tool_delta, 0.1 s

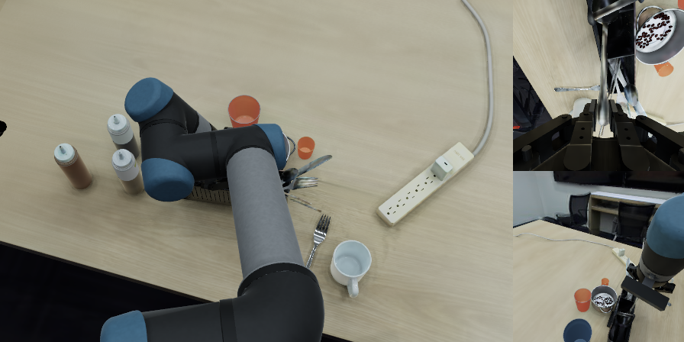R -33 1138 488, 49 87 -8, 34 -11 93, 14. Camera 1360, 0 92 40, 100 0 0

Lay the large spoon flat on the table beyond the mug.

R480505495500500500486
